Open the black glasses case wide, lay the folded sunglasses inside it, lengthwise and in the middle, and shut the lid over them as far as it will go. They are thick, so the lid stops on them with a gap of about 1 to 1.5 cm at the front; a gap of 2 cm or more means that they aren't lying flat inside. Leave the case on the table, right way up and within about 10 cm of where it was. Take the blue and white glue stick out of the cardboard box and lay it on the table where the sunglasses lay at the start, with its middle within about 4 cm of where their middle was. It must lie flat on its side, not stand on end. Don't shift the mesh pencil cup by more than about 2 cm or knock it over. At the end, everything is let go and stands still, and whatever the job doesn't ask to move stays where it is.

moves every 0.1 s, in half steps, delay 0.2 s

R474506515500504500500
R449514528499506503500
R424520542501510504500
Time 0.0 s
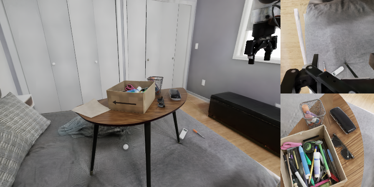C518 R634523412512599503405512472089e649456293

R432516539499508503500
R428514544499510503500
R424512549499512503500
R413512554501514504500
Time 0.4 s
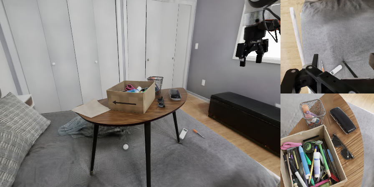C518 R626526415511599502404511474089e647454297

R429510545501510504500
R428512547501510504500
R424512549501512504500
R415514553501514504500
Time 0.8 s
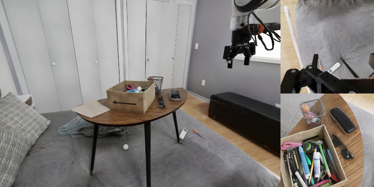C518 R616529421510600502403510479089e644451305

R430510543499512503500
R427512545499512503500
R422512548501512504500
R412514555502512506500
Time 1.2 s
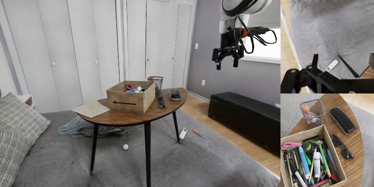C518 R606531426509600501402509484089e641449313

R428510544501510504500
R427514545499510506495
R422514548499512506495
R412516552499514506500
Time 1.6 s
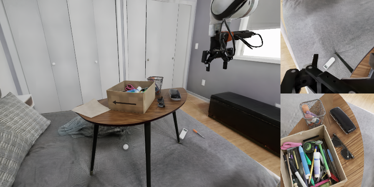C518 R596534432507600501401507488088e637448321

R428512544501512504500
R424514544501512504500
R419514548501512504500
R409514552501512504500
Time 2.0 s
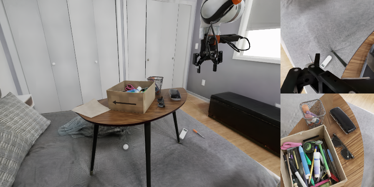C518 R586537437506600500400506493083e633449330

R425510543501510504500
R424514544499512506500
R422514548499512506500
R417514552499514506500
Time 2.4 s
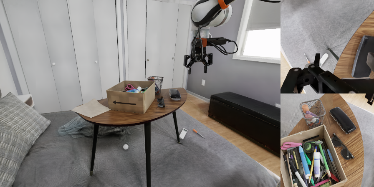C518 R576539443504600501400504497083e629450338

R427512545499510506500
R430512540501510504500
R440510536501510504500
R445506533501510504500
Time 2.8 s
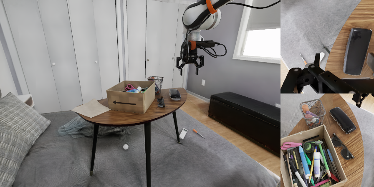C518 R567542448503600500400503502083e625452346

R451504528501508504500
R456502525499506503500
R463502520499506503500
R466500518499506503500
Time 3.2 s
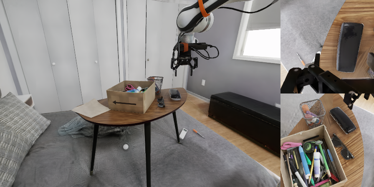C518 R561543452502600500400502505083e621454351

R471500515499506503500
R472500512
R472500512
R477498508
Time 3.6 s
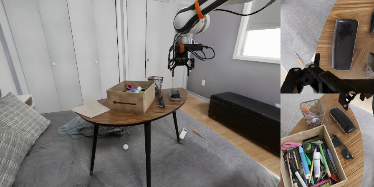C518 R557544454501600500400501506083e620456354

R480498506
R486496505
R489496502
R491494501
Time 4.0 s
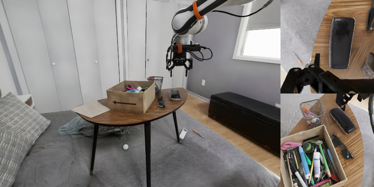C518 R555545455501600500400501507083e619456355

R492494498
R492496498
R494498499
R498500497
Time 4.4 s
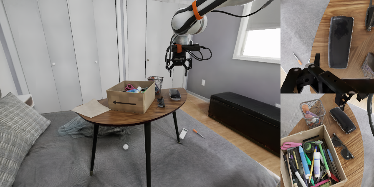C518 R554544456500600501400500508083e618457356

hold
hold
hold
hold
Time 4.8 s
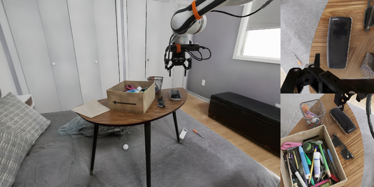C518 R554544456500600500400500508083e618457356

hold
R498528508500502500500
R496556515
R492584524500504500500
R492572524
R494576526503504501500
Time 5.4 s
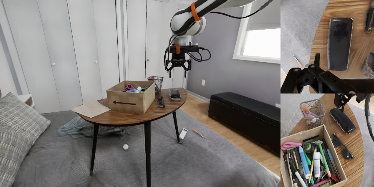C518 R553547456501600499400501509083e617458357

R497568524504504502500
R500562524506504501500
R501558523506504501500
R505540518506502501500
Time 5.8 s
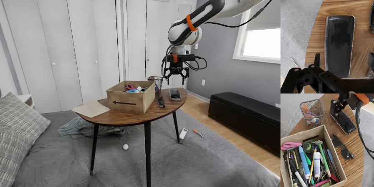C518 R552558458501600497401501511083e615461362

R506534513506500501500
R507528510506500501500
R508528509507500500500
R510528508507500500500
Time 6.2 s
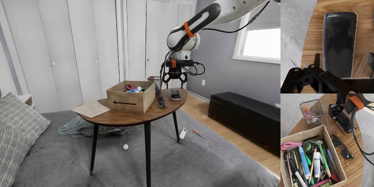C518 R551565460500600497401501512083e613463365

R512528507507500500500
R512526507
R512526507
R512522507
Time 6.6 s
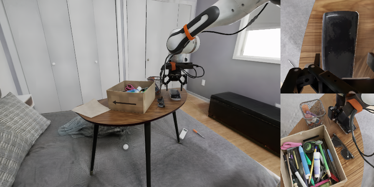C518 R550568460500600497401500512083e613464366

R512516507
R512512507
R512508507
R512506507
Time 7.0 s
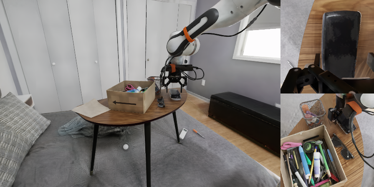C518 R550571460500600497401500512083e613464367

R512506507
R512506507
R512504504
R510500500
R508496497
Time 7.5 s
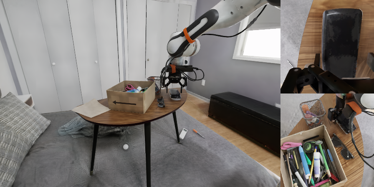C518 R551572461499600499401500512083e613464367

R504492495
R501492494
R502494496
hold
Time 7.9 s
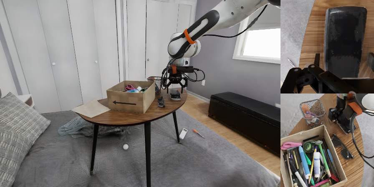C518 R552572461500600500401500512083e613464366

hold
hold
hold
hold
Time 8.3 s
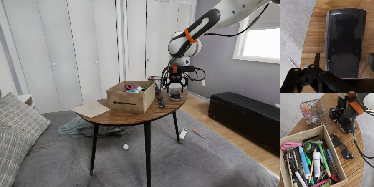C518 R552571460500600500401500512083e613463365

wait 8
R497498502498500501494
R497496502498500501494
R497496502498500501460
R497496502498500501460
R497496502498500501460
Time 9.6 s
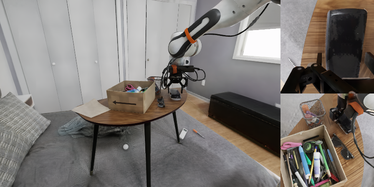C518 R552571460500600500401500512076e613463365

R497496502498500501460
R498496501498500501460
R498498501498500501460
R497498499498500501460
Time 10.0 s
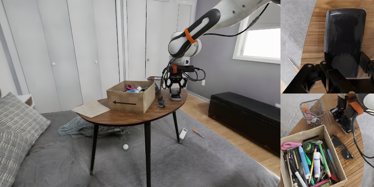C518 R552571461500600500401500512055e613463365

hold
hold
hold
hold
R517494496496500483490
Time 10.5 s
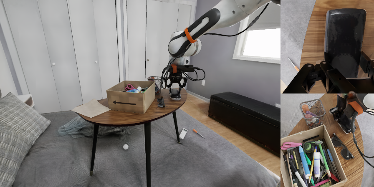C518 R552571461500600500401500512055e613463366

R533488495494500470490
R533488499497500471490
R529486504500500464490
R531488506500500461490
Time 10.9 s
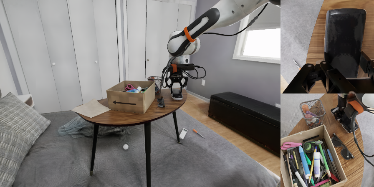C518 R555570459506600497401507511055e612464366

R527488508501500463490
R524488510502500457490
R525486512501500451490
R525484512502500446490
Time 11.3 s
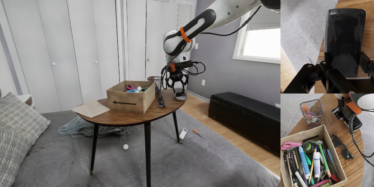C518 R559568458522597494403523510055e609466368

R522484514501500444490
R514490517502500457490
R506494520504500473490
R505496521507500486490
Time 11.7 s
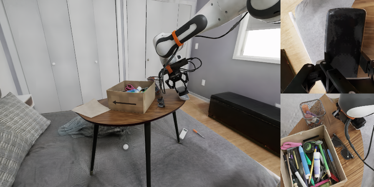C518 R563565457545589491411546509055e602471371

R506494520506500491490
R508492516507500493490
R506492513506500494490
R503494508506500494490
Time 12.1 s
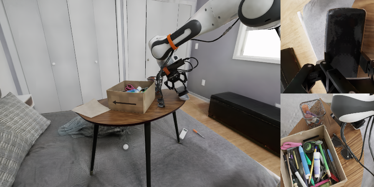C518 R563566458551586491415551509055e599475373

hold
hold
hold
hold
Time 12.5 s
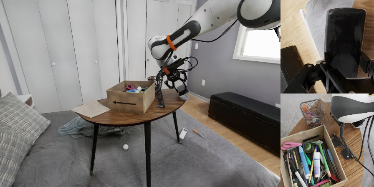C518 R563565459553585493416553510055e598476373

hold
hold
hold
hold
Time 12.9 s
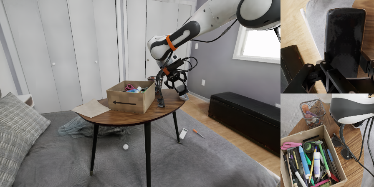C518 R563565459553584493416554510055e598476372

hold
R499502498499500503515
R499502498499500503515
R499502498499500503515
R499502498499500503509
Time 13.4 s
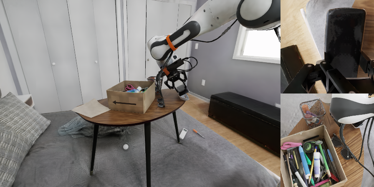C518 R564565459553584493416554510058e598476372

hold
hold
hold
hold
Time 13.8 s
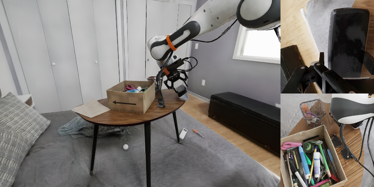C518 R564565460553584493416554510070e598476372

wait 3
R496500498501498516500
R496500498502498532500
R499496496504498545494
R508490490505498550494
R512486485506498552492
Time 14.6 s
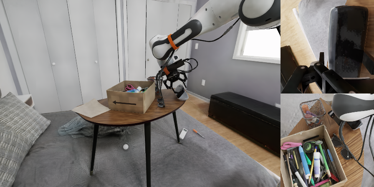C518 R561566461545589494411545511070e600474372

R510486479506498552500
R508488476506496552494
R508492476506496552500
R507492478506496552493
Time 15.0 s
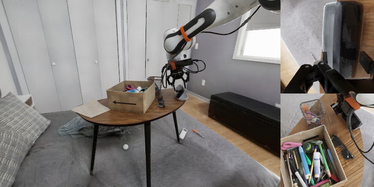C518 R561565462518598497403519513061e611465367

R508492480506496549500
R507492481508496550493
R505492482508496550500
R505490482508496550493
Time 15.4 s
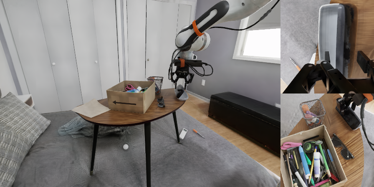C518 R560564462491600500401491514054e619459361

R504490485509496549500
R505492487508496533500
R505494489505496518500
R500496490504496507500
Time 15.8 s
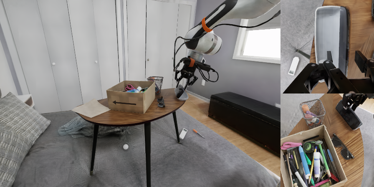C518 R560563461465593503408464514047e624456357

R493494493502496503500
R493496493
R494496494
R498498497
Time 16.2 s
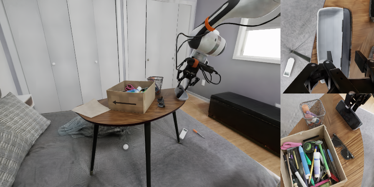C518 R561562460460591504409460513047e626455355

hold
hold
hold
hold
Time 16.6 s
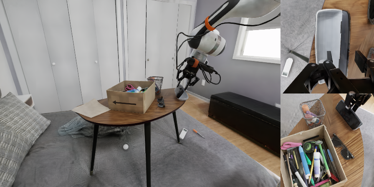C518 R561562460459591504409459511047e626455355

R485498503500500500477
R470498506502500499477
R458498506502500499460
R452500508499500498467
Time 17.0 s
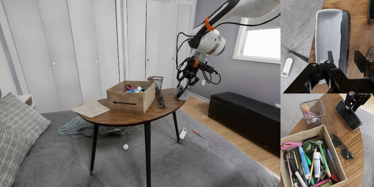C518 R560562460459591505409459511039e626455355

R462502511499502498477
R473504514499502498484
R482506517498504497484
R490498517496504483484
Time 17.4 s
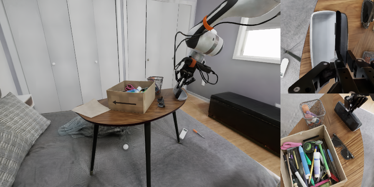C518 R556561458459591505410458509016e625455354

R491488518494504470490
R487488516494502458490
R481490515492504452490
R482498517491504451490
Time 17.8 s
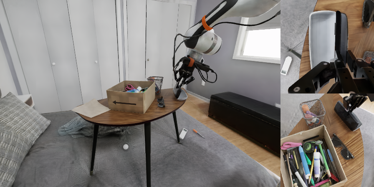C518 R555560459465594505407465509016e624455355

R484504523490506449490
R487506528491506448490
R490508531493506447490
R494508531496506459490
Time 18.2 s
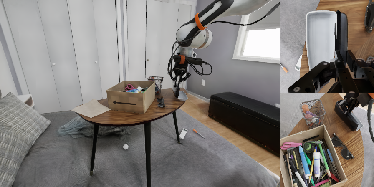C518 R552558457486599501401486509016e620457357

R497508531498508472490
R505506528499508484490
R511504527498506487490
R512502521499506488490
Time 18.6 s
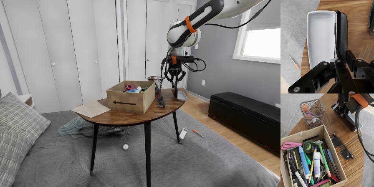C518 R550559458502600499400502509016e614461362

R510502518499506488490
R503502515502504492490
R500502510501502494490
R499500506
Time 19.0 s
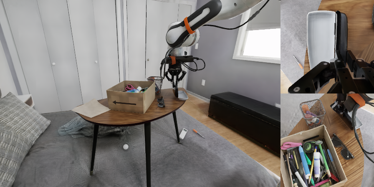C518 R552559460505600498401505511016e613462364

hold
hold
hold
hold
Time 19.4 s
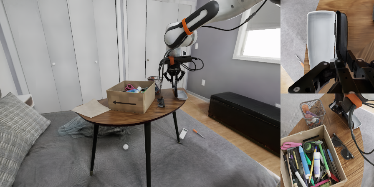C518 R551560461507600499401507511016e612463365

hold
hold
hold
hold
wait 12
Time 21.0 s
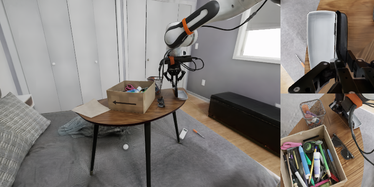C518 R552559461507600499401507512016e612463365

hold
hold
hold
R498500501501500502518
R498500501501500502518
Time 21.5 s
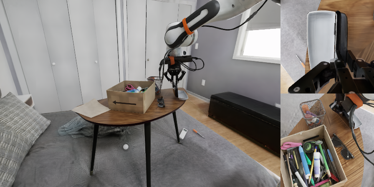C518 R552559461507600499401508511016e612463364

R498500501501500502518
R497502502501500502510
R497504502
R498504501
